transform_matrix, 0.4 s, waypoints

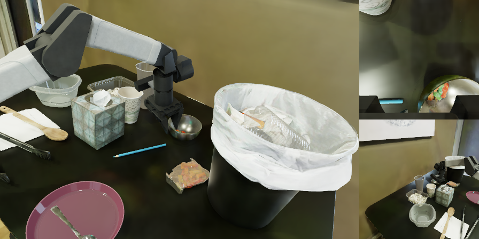R 546 -145 57, 23 4 -97, 95 -22 22, 35. Camera 55 -490 474, 71 46 -53, 62 -77 15
matrix: 0.205 0.951 0.232 0.546 0.974 -0.221 0.043 -0.145 0.093 0.217 -0.972 0.057; gripper: 0.035

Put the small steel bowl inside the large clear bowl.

matrix: 0.205 0.951 0.230 0.545 0.975 -0.219 0.039 -0.145 0.087 0.216 -0.973 0.058; gripper: 0.000
